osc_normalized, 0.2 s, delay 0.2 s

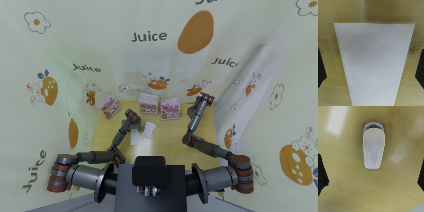R 457 -328 78, -12 -7 -99, 47 -88 1, 72. L 339 173 37, -15 0 -99, 6 -100 -1, 72. Camera 1 -24 1309, 40 0 -92, 1 -100 1

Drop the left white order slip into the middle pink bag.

[0.000, 0.000, 0.000, 0.000, 0.000, 0.000, -1.00, 0.007, -0.011, -0.028, 0.034, -0.008, 0.000, -1.00]
